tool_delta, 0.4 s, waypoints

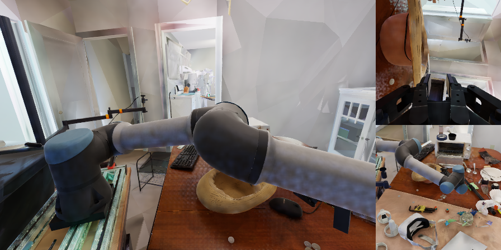R 310 320 437, -62 10 78, -13 -99 3, 26. Camera 492, -1 27 96, 100 5 0

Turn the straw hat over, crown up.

R524500474489487512500
